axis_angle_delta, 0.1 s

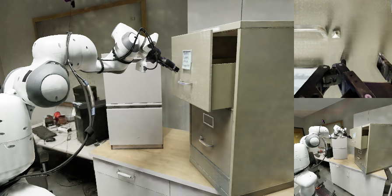R 725 -140 586, 62 -54 -57, 67 75 3, 56. Camera -173 -556 680, 81 54 -23, 54 -84 -5

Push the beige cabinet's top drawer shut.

position: 6.1 -5.2 -0.3; rotation: -0.85 -0.53 0.00 6.0; gripper: 5.6
